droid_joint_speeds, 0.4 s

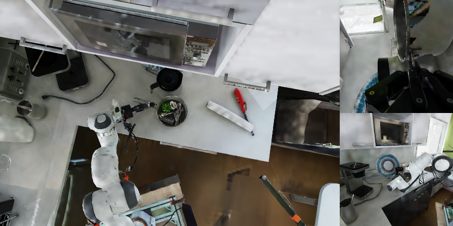R joints -6 33 6 -104 -90 94 52, 625 -275 96, 2 -99 -11, 9 11 -99, 5. Camera 375 -294 1467, 13 -4 -99, -29 -96 0

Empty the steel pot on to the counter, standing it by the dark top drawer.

[-0.02, -0.02, 0.02, -0.01, 0.00, -0.01, -0.01, 1.00]
